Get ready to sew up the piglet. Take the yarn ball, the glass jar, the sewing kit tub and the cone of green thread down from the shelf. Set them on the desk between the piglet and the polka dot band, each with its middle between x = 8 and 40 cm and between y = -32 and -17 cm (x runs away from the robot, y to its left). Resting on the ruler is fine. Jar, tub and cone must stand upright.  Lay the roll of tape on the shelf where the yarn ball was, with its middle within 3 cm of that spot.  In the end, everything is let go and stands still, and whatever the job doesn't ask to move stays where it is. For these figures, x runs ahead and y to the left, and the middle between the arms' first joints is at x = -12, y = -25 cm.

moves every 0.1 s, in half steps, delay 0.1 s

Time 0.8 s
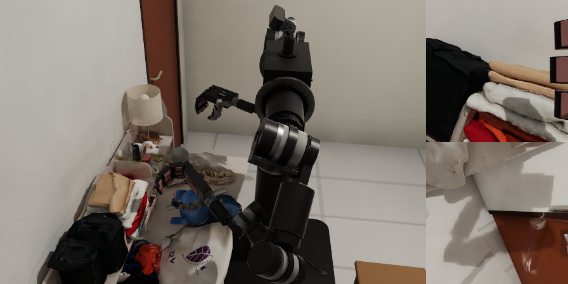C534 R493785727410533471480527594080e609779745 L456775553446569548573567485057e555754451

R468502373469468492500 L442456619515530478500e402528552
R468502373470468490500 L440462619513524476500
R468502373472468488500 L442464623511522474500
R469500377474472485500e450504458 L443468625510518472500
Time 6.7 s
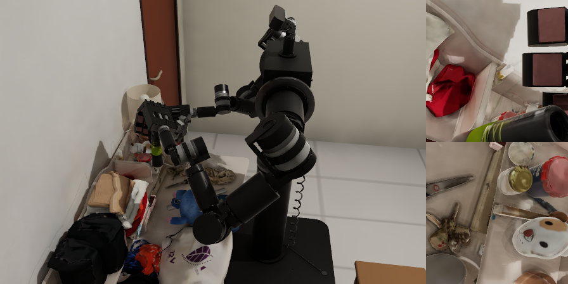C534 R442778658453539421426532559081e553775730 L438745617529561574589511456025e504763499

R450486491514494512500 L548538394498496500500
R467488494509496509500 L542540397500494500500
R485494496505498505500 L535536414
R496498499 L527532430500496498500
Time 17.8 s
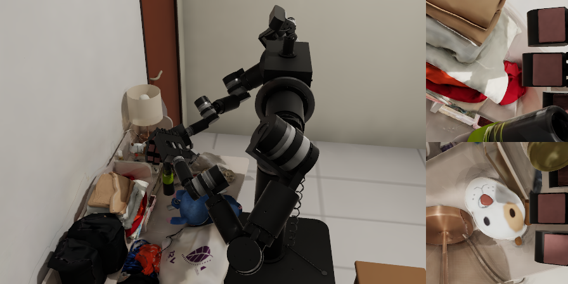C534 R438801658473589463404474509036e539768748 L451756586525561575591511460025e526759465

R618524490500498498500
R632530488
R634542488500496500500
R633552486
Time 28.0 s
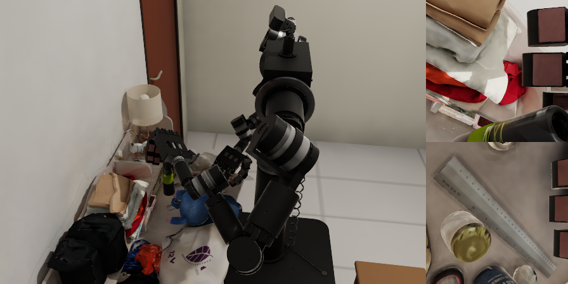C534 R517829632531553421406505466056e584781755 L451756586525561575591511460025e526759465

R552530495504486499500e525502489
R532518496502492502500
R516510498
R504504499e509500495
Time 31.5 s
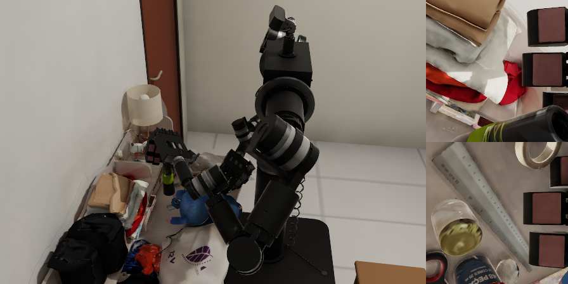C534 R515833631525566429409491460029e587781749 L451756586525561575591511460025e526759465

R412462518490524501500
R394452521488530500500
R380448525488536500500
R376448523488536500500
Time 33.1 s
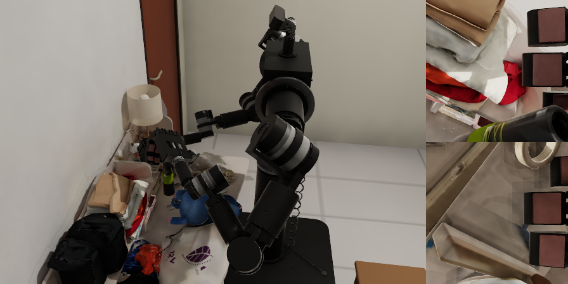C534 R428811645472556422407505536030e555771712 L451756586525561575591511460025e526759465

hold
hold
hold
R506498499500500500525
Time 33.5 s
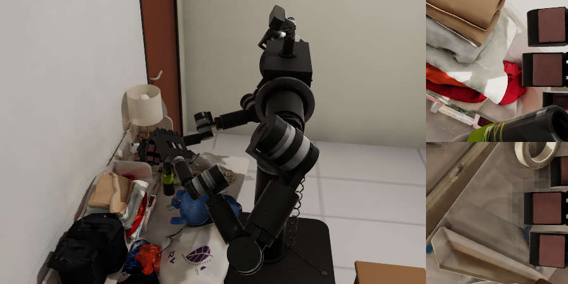C534 R427812645472555421407506537030e555770709 L451756586525561575591511460025e526759465

R510496499500500500525
R512484498502500500508
R514472498
R531448504503500506500
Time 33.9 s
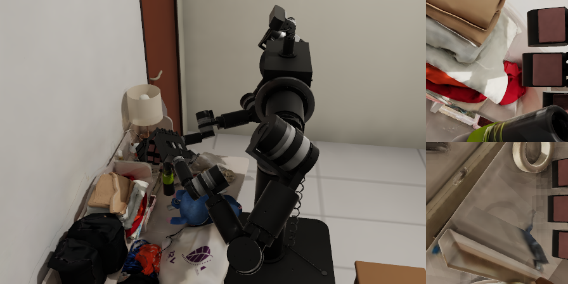C534 R430810644472555421408507537054e557772713 L451756586525561575591511460025e526759465

R548432512503502510500 Le506510511
R567432535504506512500e544530571 L506502517e508524529
R580436556503510510500e566530566 L513504533
R583448577505512505500 L527508561498504500500
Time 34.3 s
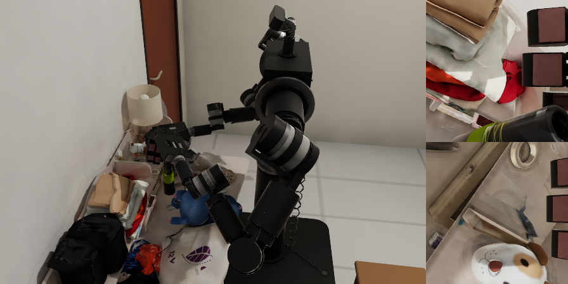C534 R441796650465555424409500541053e562777727 L452757588526561575591511460025e527762470

R581456588504512501500 L538512586500506500500
R572468595504510497500 L555522603500508502500
R564474598503510495500 L568532610500510500500
R548480586505508495500 L582542600502508498500
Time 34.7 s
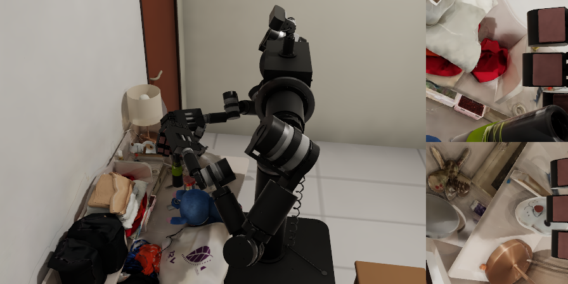C534 R457787669459557429413498549053e573780743 L461761607529562573589512456025e530771485

R538486571503506494500e510494569 L591552588500506500500
R525492551e509494549 L598566569
R517494534502502500500 L602576553
R508498517 L599592531499496496500
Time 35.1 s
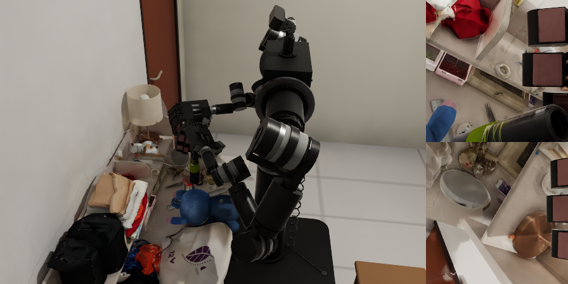C534 R464784682458560432415500552053e577780755 L481772624531562572587513452025e544778498

R503500504 L595602517499492496500e599502486
L577606505500492498500
L560604496500492498500
L535588493498494498500
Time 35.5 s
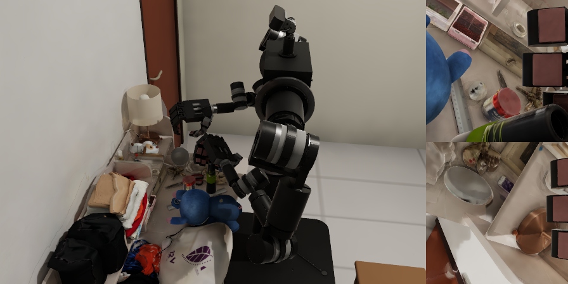C534 R465784683458560432415500553053e578780756 L497790627527561574589513457025e559779496

L522572497498496498500
L508548499
L502532500
L500516500
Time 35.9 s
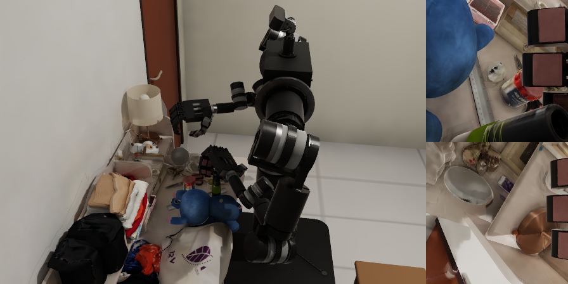C534 R465784683458560432415500553053e578780756 L502806626526561575591511460025e557778491

Re509502495 L500504500
Re509502495
hold
hold
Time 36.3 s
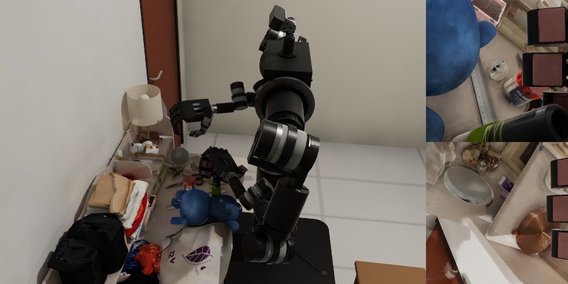C534 R465784683458560432415500553053e579780756 L502807626526561575591511460025e556778491

hold
hold
hold
hold
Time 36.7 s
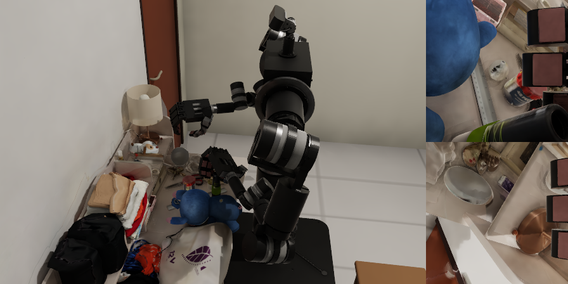C534 R465784683458560432415500553053e579780756 L502807626526561575591511460025e557778491

hold
L501500496500500500529
L505498493500500500529
L501484492500500500509
L492472489
L476454473
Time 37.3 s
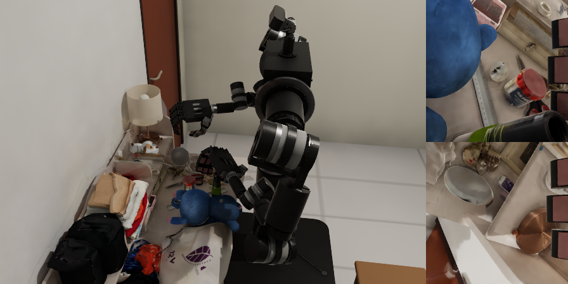C534 R465784683458560432415500553053e579780756 L502805625526561575591511460053e558778490

L464440461
L452432446
L443428435
L447440441
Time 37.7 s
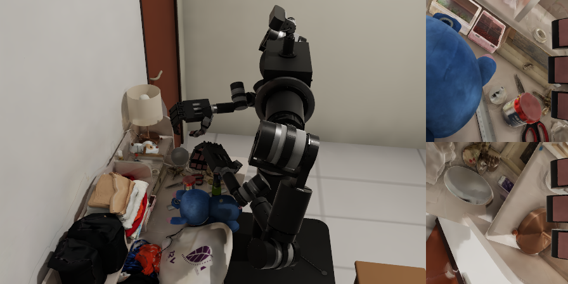C534 R465784683458560432415500553053e579780756 L494792615526561575591511459053e559776485

L455452452
L469468466
L479478477
L490490489
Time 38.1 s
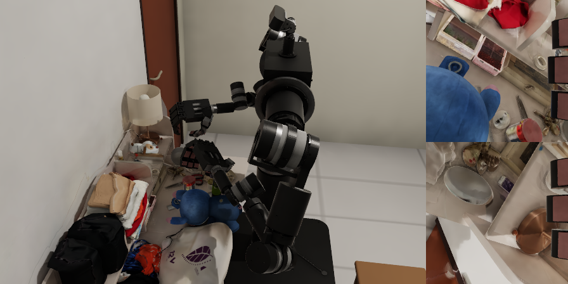C534 R465784683458560432415500553053e579780756 L487784607526561575591511460053e555773479

L496496499
L500500500
hold
hold
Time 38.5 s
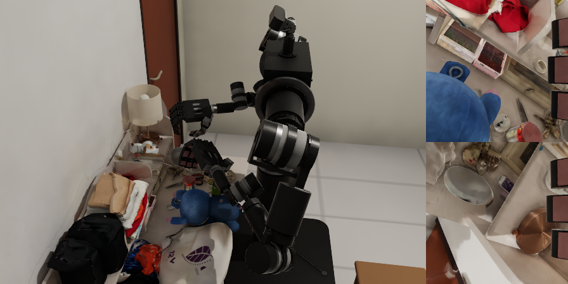C534 R465784683458560432415500553053e579780756 L486782606526561575591511460053e554773478

hold
hold
hold
hold
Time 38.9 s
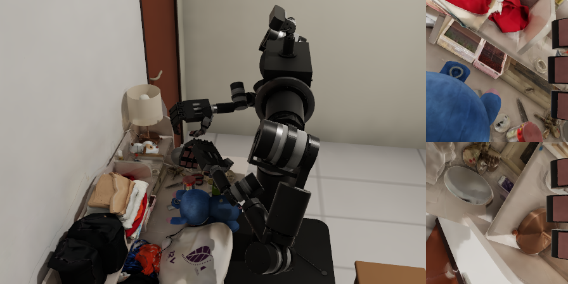C534 R465784683458560432415500553053e579780756 L486782605526561575591511460053e554773478

hold
hold
hold
hold
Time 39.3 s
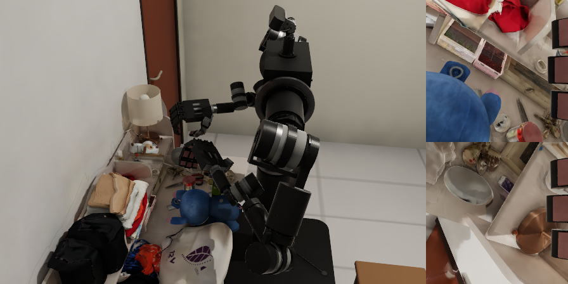C534 R465784683458560432415500553053e579780756 L486782605526561575591511460053e554773478

hold
hold
hold
hold
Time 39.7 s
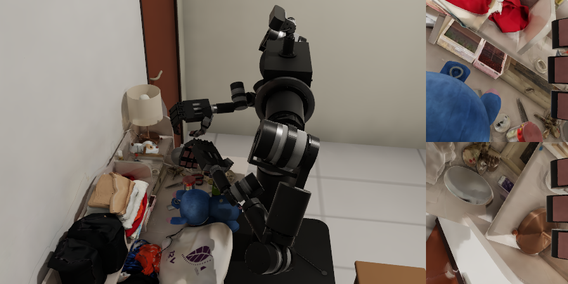C534 R465784683458560432415500553053e579780756 L486782605526561575591511460053e554773478

done
